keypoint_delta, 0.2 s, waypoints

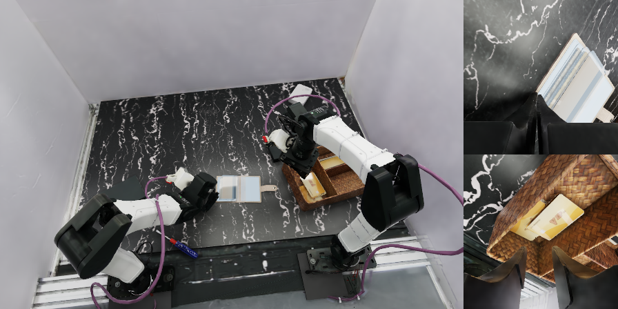R 214 769 424, -7 100 5, 50 -1 87, 29. L -82 873 389, 11 76 64, 61 -56 55, 0. Camera 891, -2 84 54, 100 2 0

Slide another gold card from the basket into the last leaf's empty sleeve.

R515502497505499478483502497 L499505500495506494495505494
